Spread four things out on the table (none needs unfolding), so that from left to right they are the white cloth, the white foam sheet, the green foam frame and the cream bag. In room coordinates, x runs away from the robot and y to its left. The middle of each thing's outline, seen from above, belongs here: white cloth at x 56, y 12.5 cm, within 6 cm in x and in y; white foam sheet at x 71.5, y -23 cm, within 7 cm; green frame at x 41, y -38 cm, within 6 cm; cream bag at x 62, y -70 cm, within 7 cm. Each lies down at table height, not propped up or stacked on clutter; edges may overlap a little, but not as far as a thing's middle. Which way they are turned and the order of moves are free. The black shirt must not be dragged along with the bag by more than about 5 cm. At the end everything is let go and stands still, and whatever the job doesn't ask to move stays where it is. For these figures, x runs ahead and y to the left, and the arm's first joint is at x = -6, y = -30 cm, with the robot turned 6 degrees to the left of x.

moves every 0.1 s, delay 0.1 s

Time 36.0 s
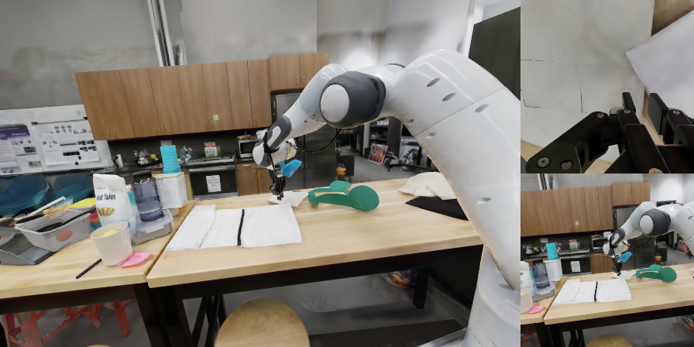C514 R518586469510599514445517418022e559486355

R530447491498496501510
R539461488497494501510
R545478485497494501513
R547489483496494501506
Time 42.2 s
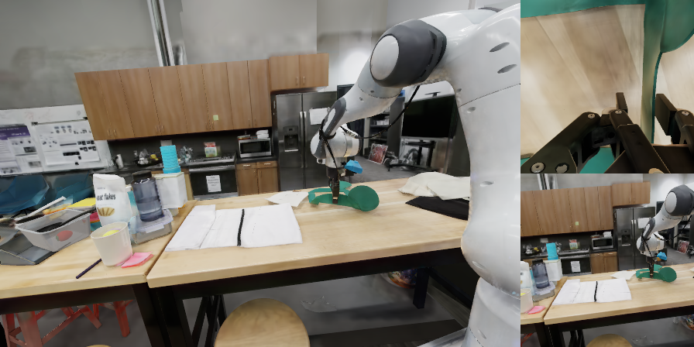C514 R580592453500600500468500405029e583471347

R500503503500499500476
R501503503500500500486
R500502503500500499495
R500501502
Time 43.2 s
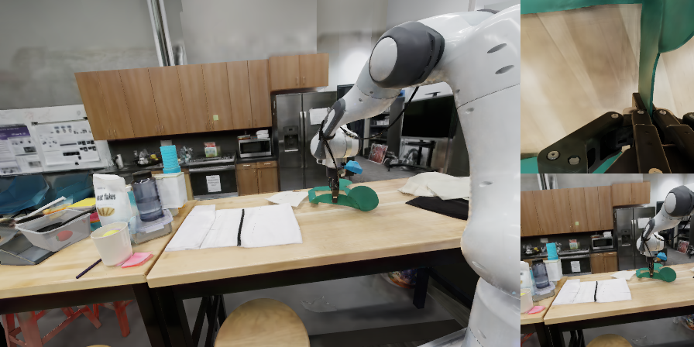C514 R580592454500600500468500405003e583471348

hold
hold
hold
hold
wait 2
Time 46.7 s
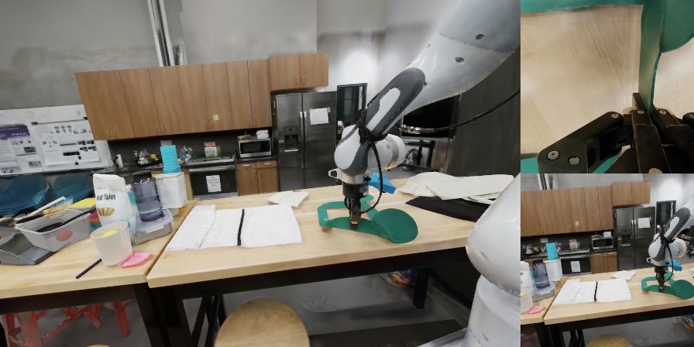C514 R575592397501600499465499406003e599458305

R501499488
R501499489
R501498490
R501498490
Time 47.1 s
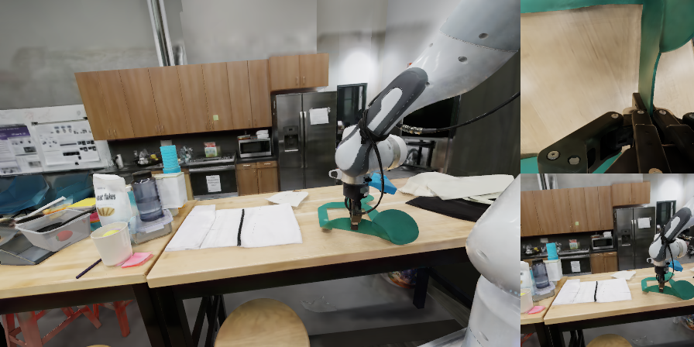C514 R575592396501600499465499406003e599458304

R501498491
R501498493
R501498497
hold
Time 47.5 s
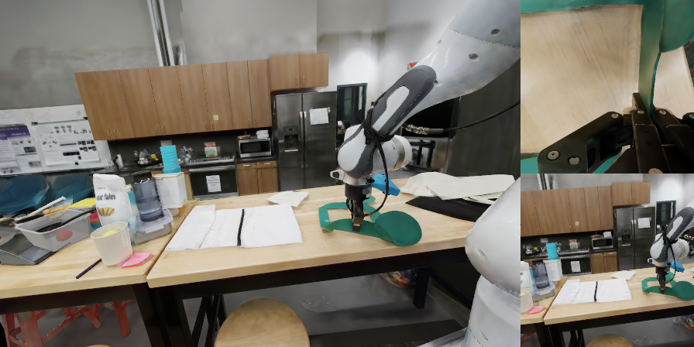C514 R575592393501600499465500406003e600458301

R500499502
R500499504
R500500503
R500500503
R500500503
R500500503
R500500502
R500500502
R500500502
hold
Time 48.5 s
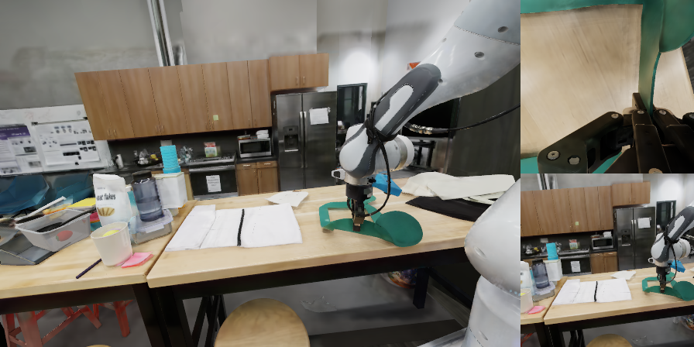C514 R575591393500600500465500406003e601458300

hold
hold
hold
hold
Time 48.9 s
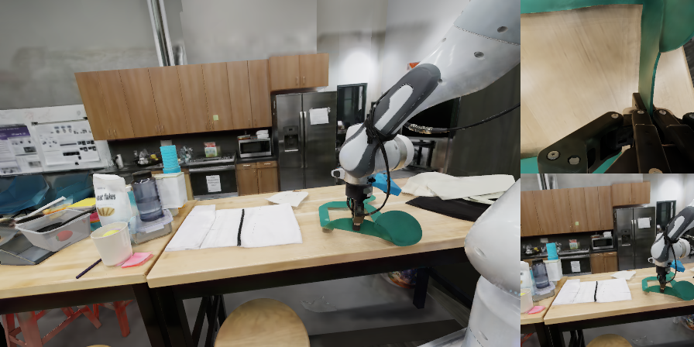C514 R575591394500600501465501406003e601458300

hold
hold
hold
hold
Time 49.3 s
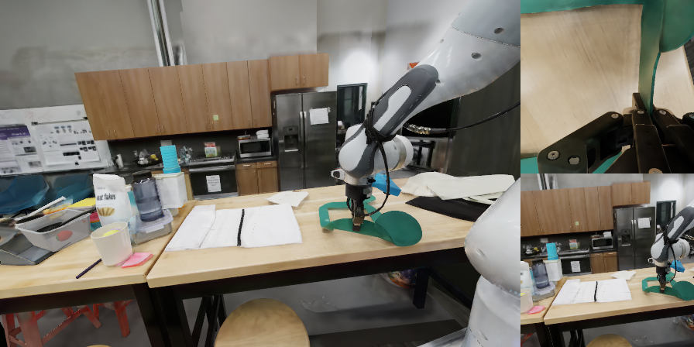C514 R575592394500600500465500406002e600458301

hold
hold
R500500499500500501519
R500500499500500501519
R500500499500500501516
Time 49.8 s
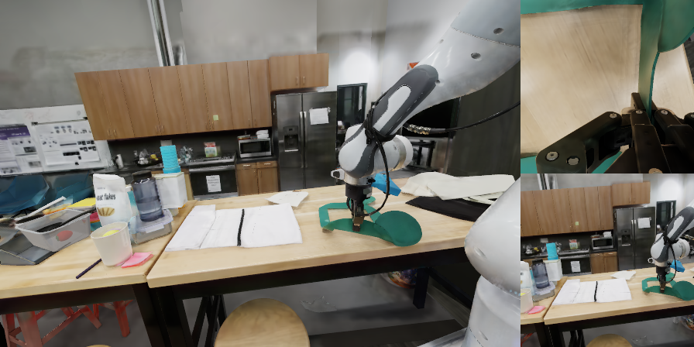C514 R575592394500600500465500406009e600458301

R500500499500500501507
hold
hold
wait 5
R499481499
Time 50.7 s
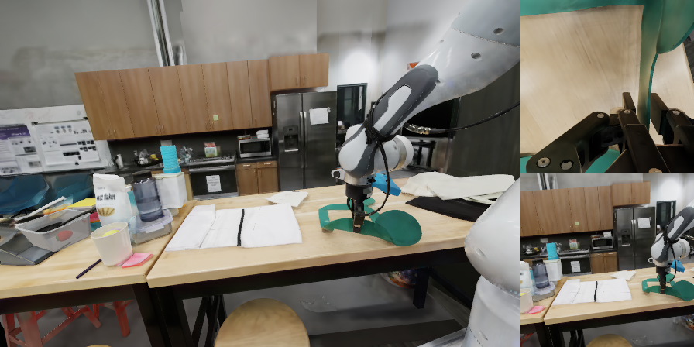C514 R575592394500600500465500406021e601458300

R498463499
R506444503500501500500
R513431508500502500500
R524440512501505500508
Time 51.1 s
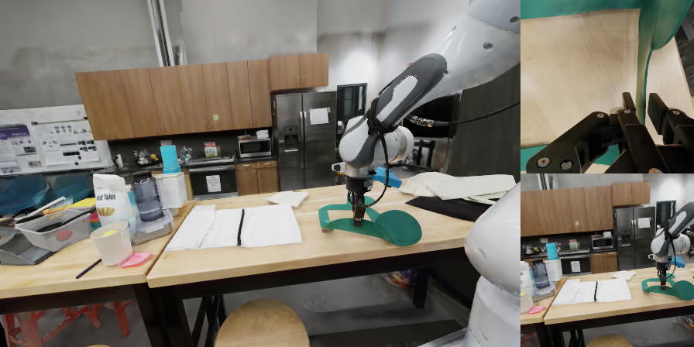C514 R576584395500600499464499407021e602459296

R533454515501508499508
R540470517500509499511
R543480519500510498505
R545485521499509497509
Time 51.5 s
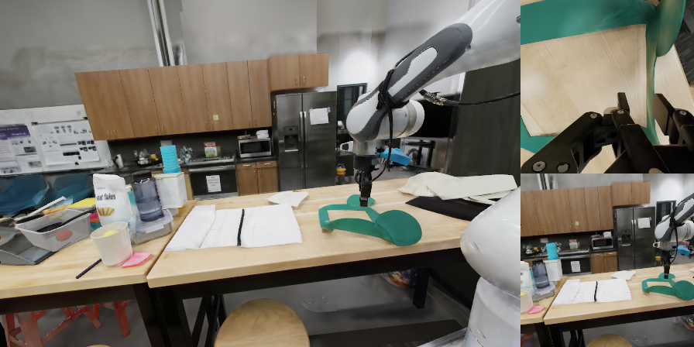C514 R584570399498600501456500410033e605460288

R546487522499509496500
R546489524499508496508
R547491525498508496505
R547494526498509495505
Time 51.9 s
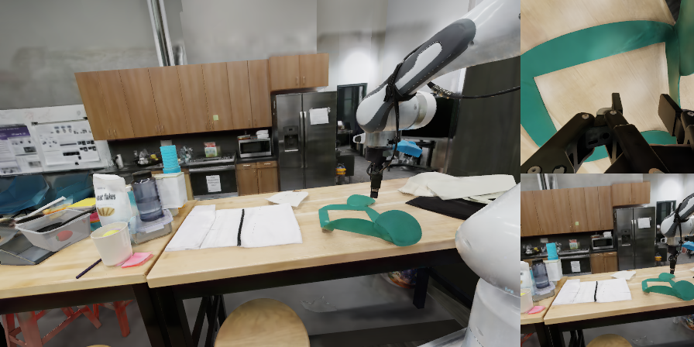C514 R596565404498600503447501415043e605460290

R548495527498509495500
R548497527498510495500
R548498527497510495500
R549499527497510496500
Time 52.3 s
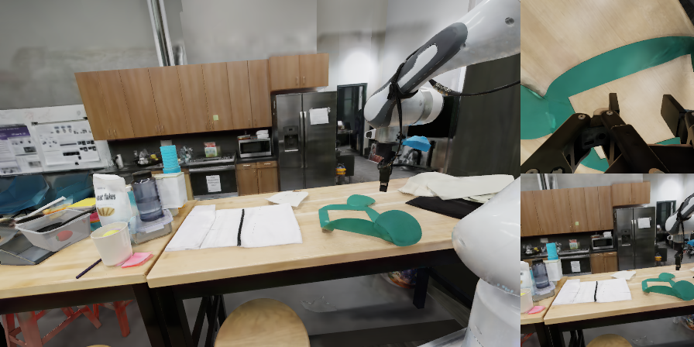C514 R609563411499600503439502421046e604459295

R548499527497510496500
R548500527498510496500
R546501528498510497500
R545502528498510497500
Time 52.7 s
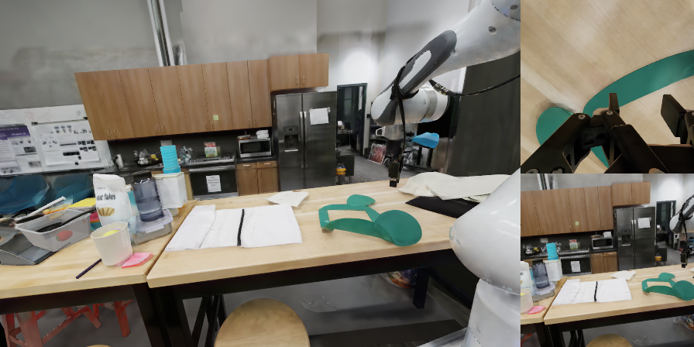C514 R622562417501600503431503428046e603458303

R544503529498510498500
R544503530498510498500
R544503531498510498500
R545503531498510498500
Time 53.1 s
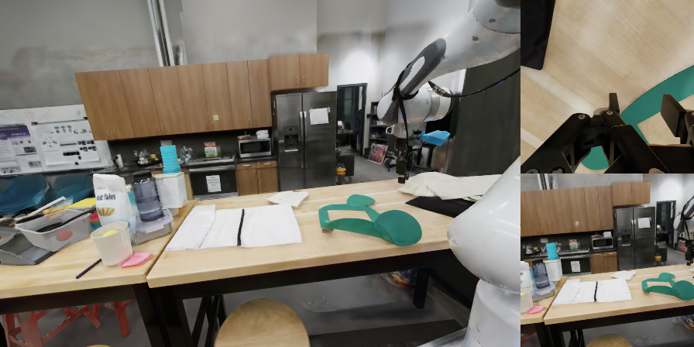C514 R635562423502600503423504436046e602459311

R545504531498510498500
R545504530498510498500
R545504530498510498500
R544504529497510498500
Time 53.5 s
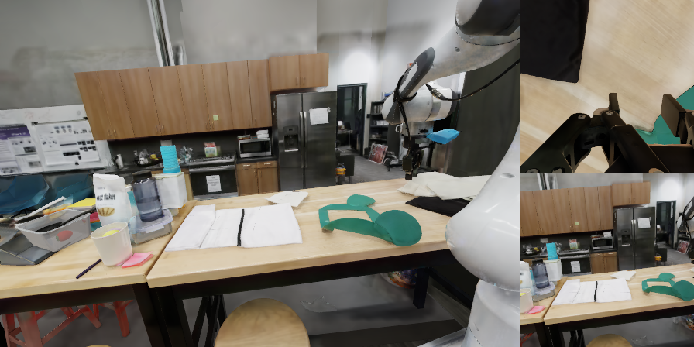C514 R648562430504600504417505445046e602460322

R544504529497510498500
R544504530497509498500
R544505530497509498500
R545505530497509498500
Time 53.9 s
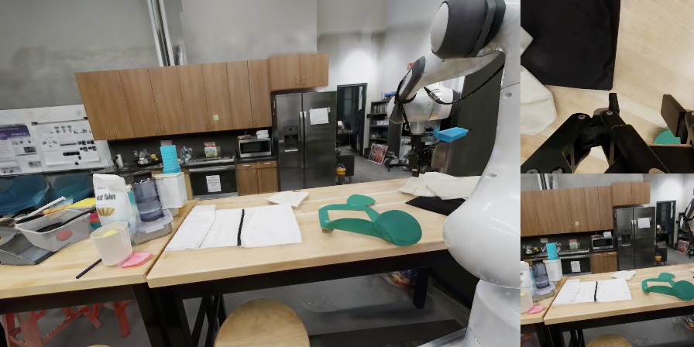C514 R660562437505600504411506454046e602464333

R545506530498510499500
R545506530498510499500
R545506530498510499500
R545506531497510499500
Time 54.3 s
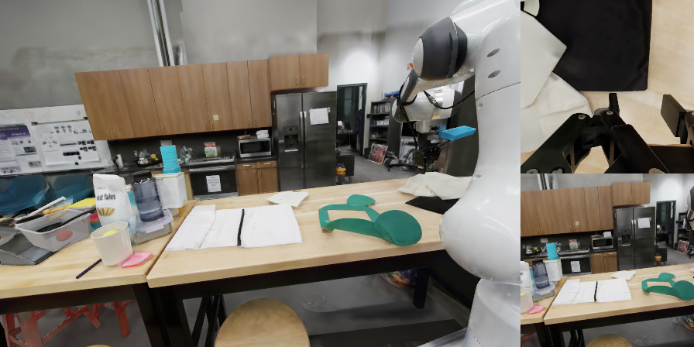C514 R673562443506600504407507464046e604469343

R545506531497510499500
R532507525497507499500
R529508524497507499500
R525508522498507499500
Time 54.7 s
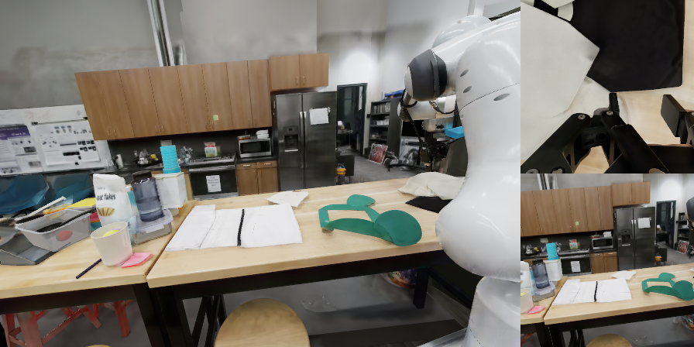C514 R685562449507600503404507472046e608476353

R524507522498508499500
R518507517498506500500
R516507515498506500500
R513508514498506500500
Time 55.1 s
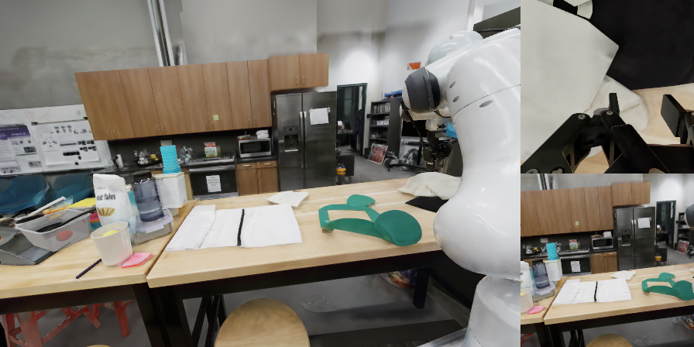C514 R692562453508600503403508476046e611481358

R512507514498506500500
R510508513498506500500
R509508512499505501500
R508508512499505501500
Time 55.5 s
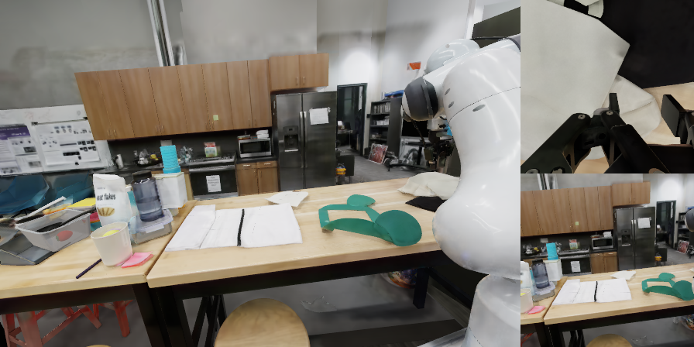C514 R696561455509600502403509479046e613485361

R508508511499505501500
R507508511499505501500
R504509509499504501500
R502509508499504501500
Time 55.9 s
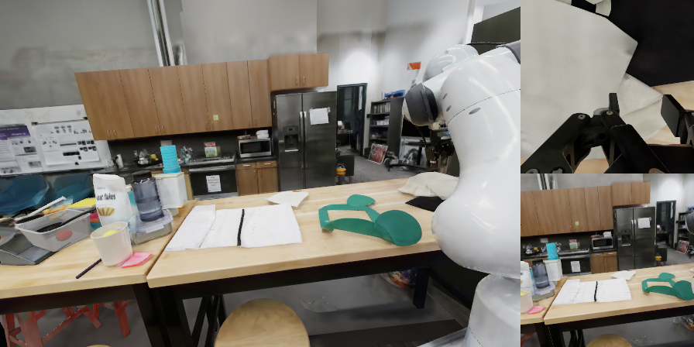C514 R699561456509600502402509481046e615488363

R499509507499503501500
R498508506499503502500
R497508505499503502500
R497508505499503502500
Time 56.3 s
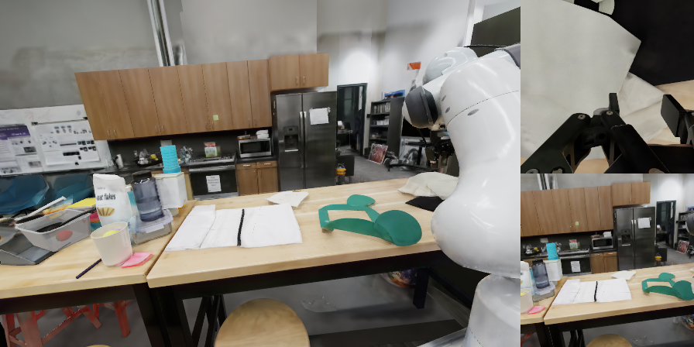C514 R699562457509600502402509482046e616489364

R499507504
R500506503
R500503502
hold
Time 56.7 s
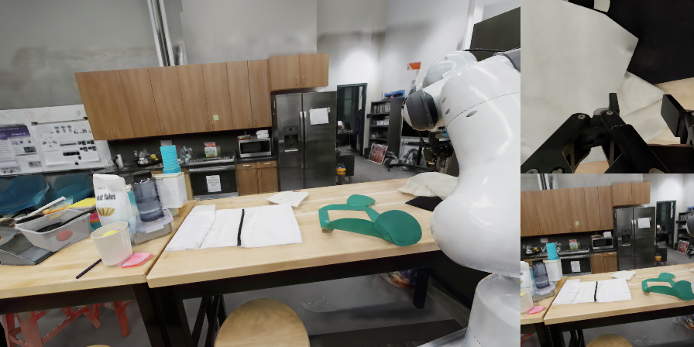C514 R699564458508600501402508484046e617491365

hold
R499498499
R499498499
hold
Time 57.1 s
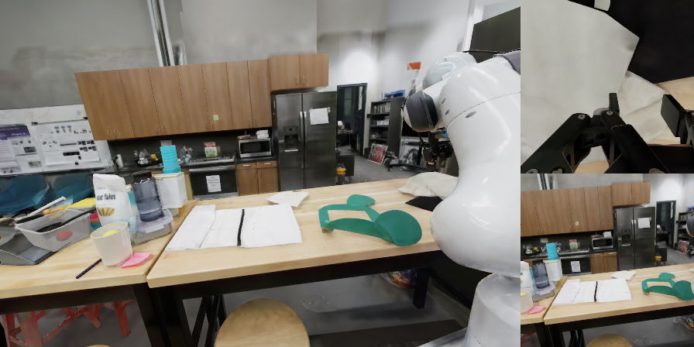C514 R699564459508600500402508484046e618492365

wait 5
R500512495500501500500
R501524491500503500500
R503535488500504500500
R504542489501505499500
R503544490502505498500
R502545491502505498500
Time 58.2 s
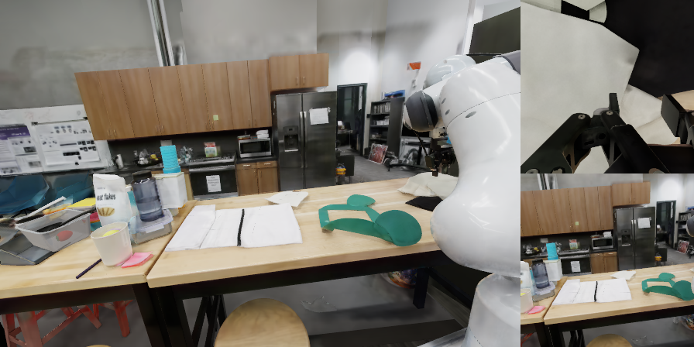C514 R700572455507600499401507487046e618492365

R501544492502505498500
R501541493502504498500
R502532496502503498500
R502528498502502498500
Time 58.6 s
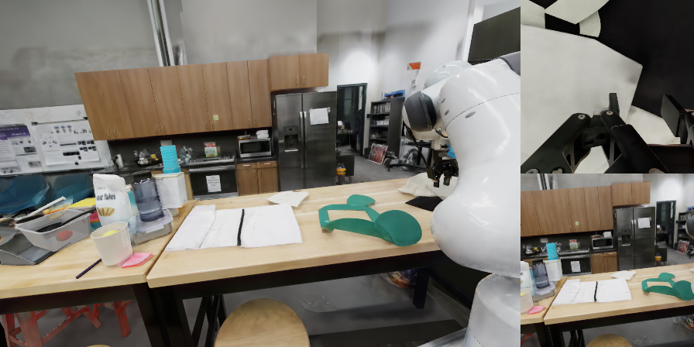C514 R700584452506600499401506492046e617492366

R501523501502501497500
R502521502502500497500
R502520503501500497500
R502517503
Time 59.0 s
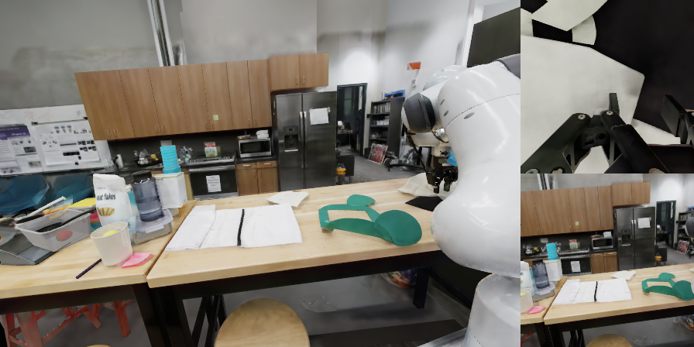C514 R700590451506600499400506493046e617493366

R503516503
R503515503502500498500
R503515503502500498500
R503515503502500498500
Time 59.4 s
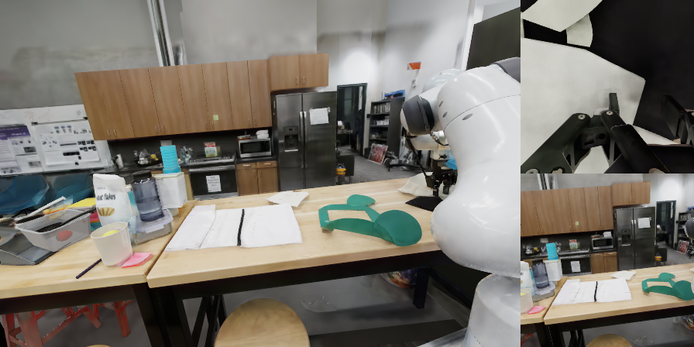C514 R700594451506600499400506493046e617494367

R504512503502500497500
R504511503502500497460
R503511502502500498460
R502511502501500498460
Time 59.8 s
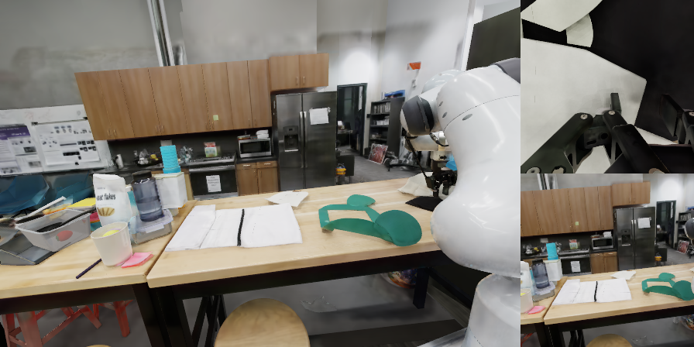C514 R701594451507600500400507494038e617494367

R500512500500500499467
R498512500500499499476
R497512500500499500485
R499511499500500499491
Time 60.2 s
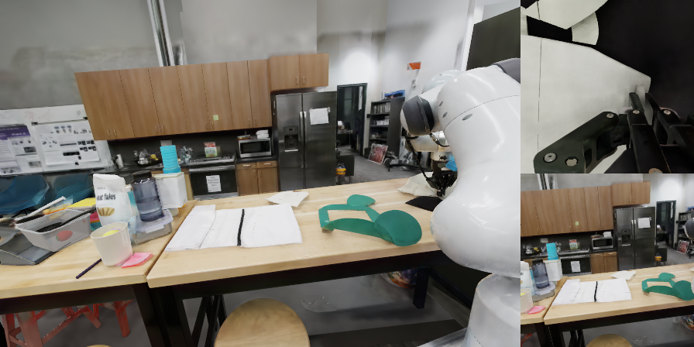C514 R701595452508600501401508494009e617494367

R499510499499500499491
R499510499499500499491
R499510499
R499510499
R499510499
R499510499
R499510499
R499510499
R499510499
R499510499
R499510499
R499510499
R499510499
R499510499
R499510499
R499510499
R499510499
R499510499
R499510499
R494499501
R488488503
R481479506
R476470507
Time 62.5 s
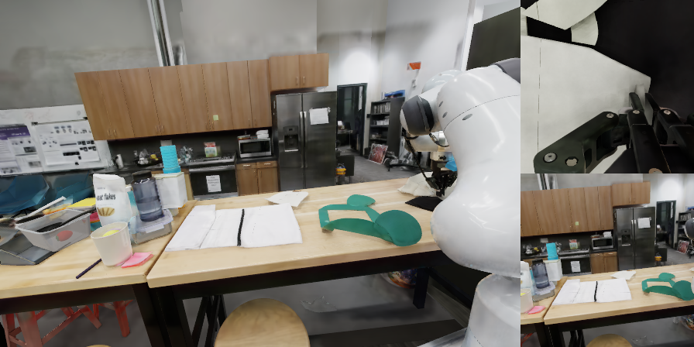C514 R700594452508600501400508494009e617494367

R469467508
R465466506
R462473506
R459480505
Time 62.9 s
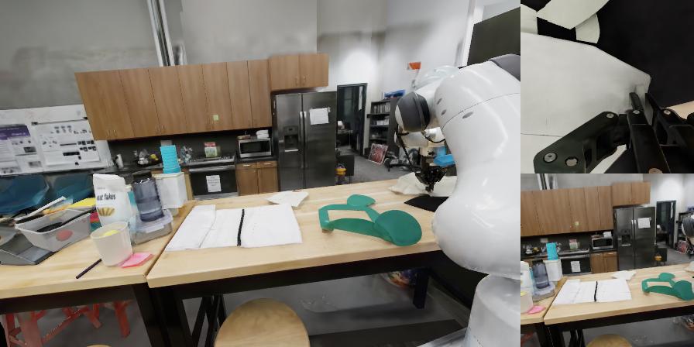C514 R691589458508600502401508494009e613492367

R458486504
R458489504
R459489505
R460488505
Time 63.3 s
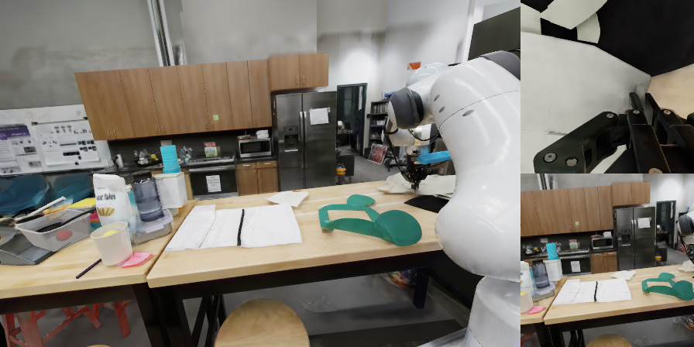C514 R678588463507600501400507494009e608490367

R460487506
R460487507
R460487508
R460488508
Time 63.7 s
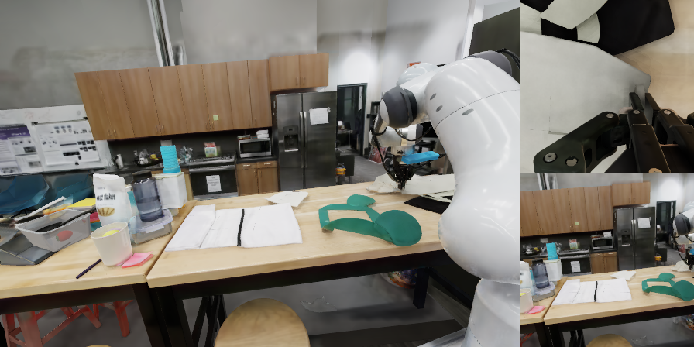C514 R665588468508600501400508494009e603489367

R460488508
R460488508
R461489508
R461491508
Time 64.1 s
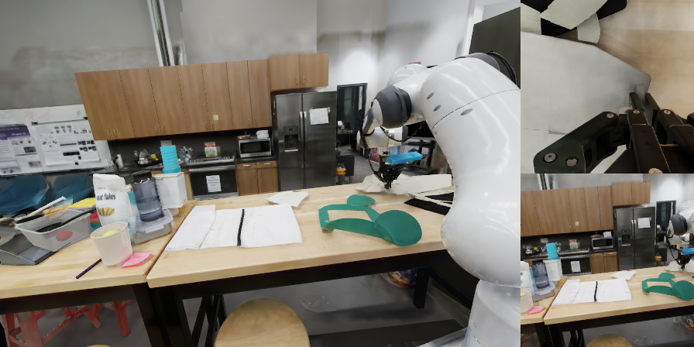C514 R652588472507600501400507494009e598488367

R466495508
R472499507
R479501505
R490500503
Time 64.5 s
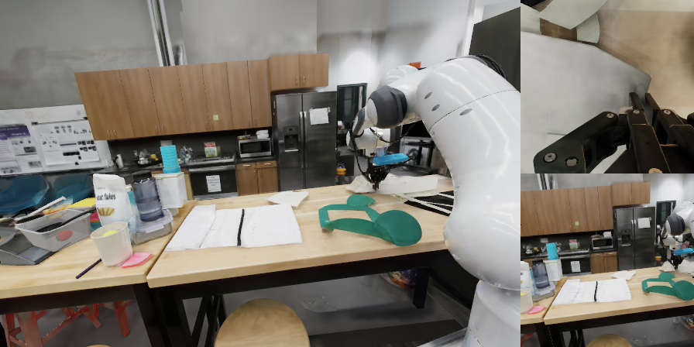C514 R639589476506600501400506494009e595489368

R495502502
R497502503
R497503504
R497502505500500497491
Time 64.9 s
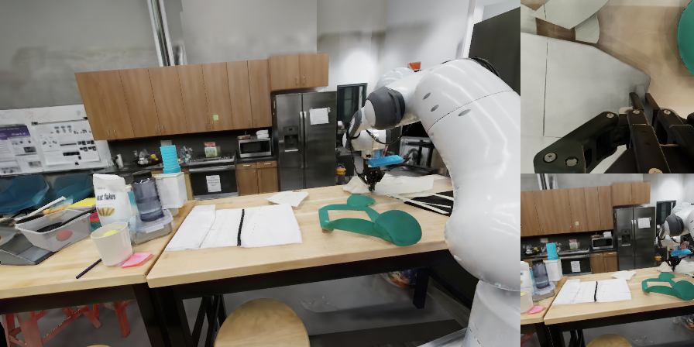C514 R635591476506600500400506494009e593489368

R497502506500500497491
R498501507501499497491
R498501507501499497491
R499500508501499496491
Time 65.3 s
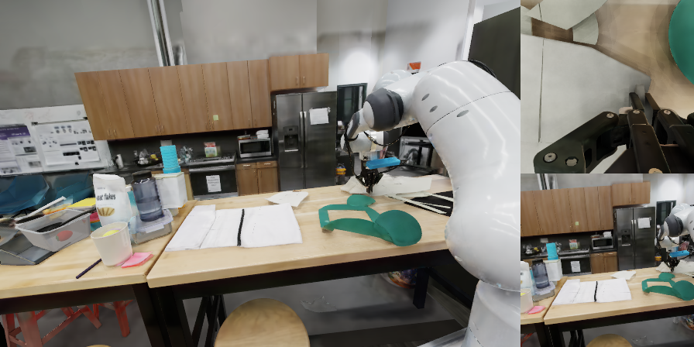C514 R633593476506600499400505494009e593490369

R501499507501500496491
R502497506501500497491
R504496506501500497491
R505495505501499497491
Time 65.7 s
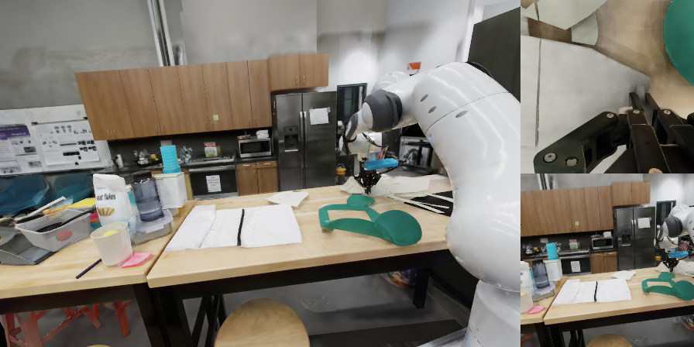C514 R632594477506600499400506494009e592491369

R505495505501499497491
R505495505501499497491
R505495505501499497491
R504496504
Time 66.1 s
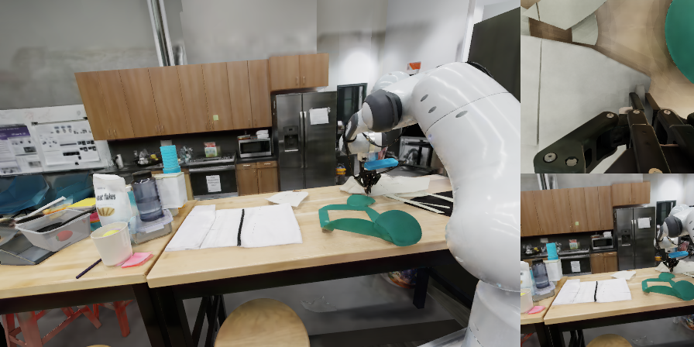C514 R632594477507600500400506494009e592491369

R503497503
R502499501
hold
hold
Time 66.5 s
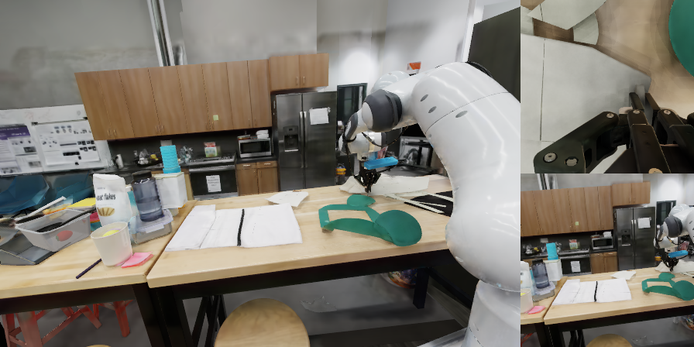C514 R633593478508600500401508493009e592491369

hold
hold
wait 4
R501499500500500500514
R501500500500500500513
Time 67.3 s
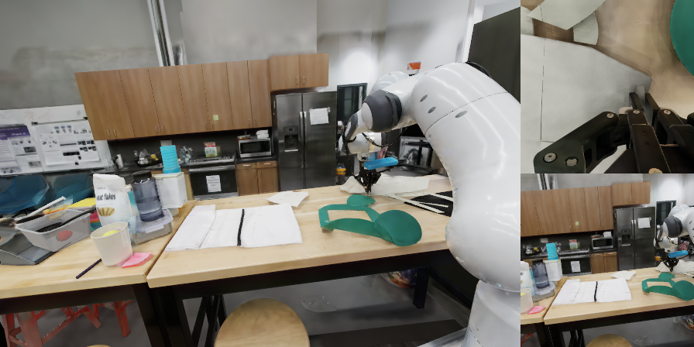C514 R633593478508600500401508493009e592491369

R500500500500500500513
hold
hold
hold
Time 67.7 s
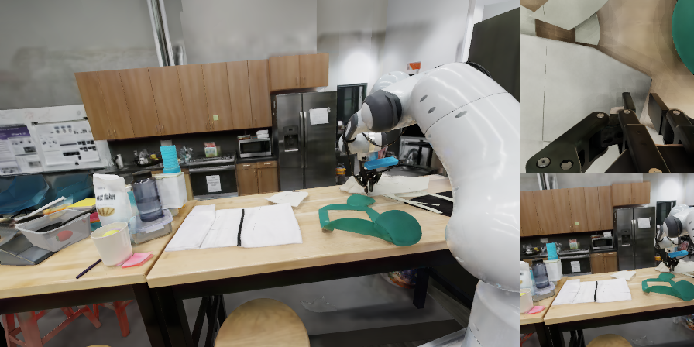C514 R633593478509600500401509493022e592491369

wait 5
R500485500
R500469500
R500451497
R499437490
R498430478498501501508
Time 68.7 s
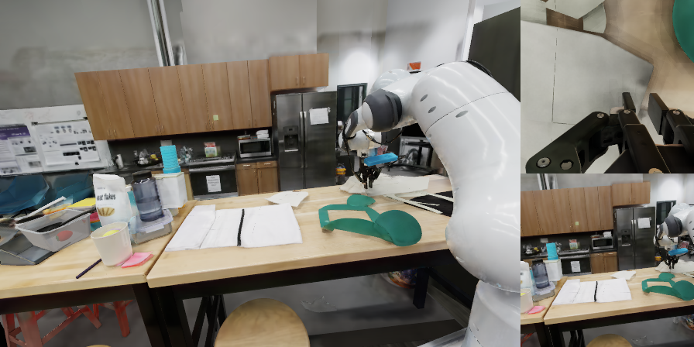C514 R634587481510599502401510493022e592489368

R499429468497501502508
R500433458497501502513
R500438451497500503508
R499442446498500503514
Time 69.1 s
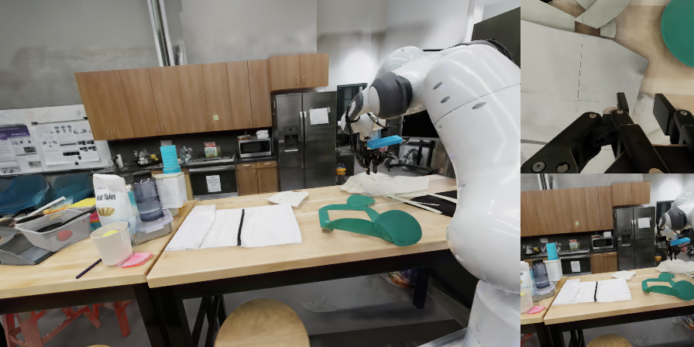C514 R636566477511599502401511494035e593482361

R498445443498500503508
R495462453498500503506
R492479464497500503500
R491494474497499503500
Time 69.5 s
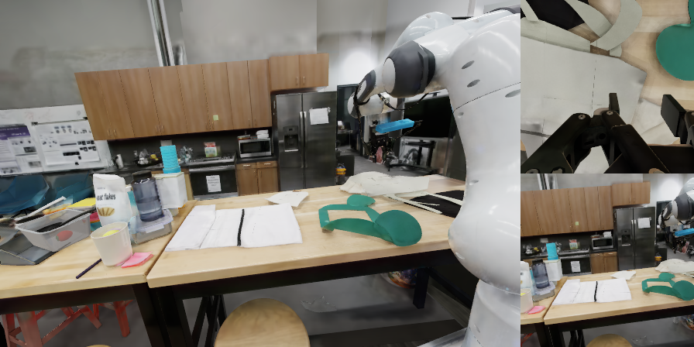C514 R638551467511599503401511495046e594473352

R492502481497499502500
R493503485497499502500
R494501487
R495498489
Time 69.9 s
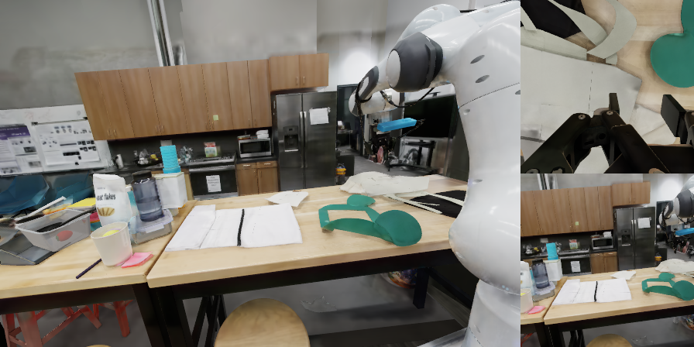C514 R637551464510600501401510494046e594471349

R496496491
R497496494
R498497497
hold
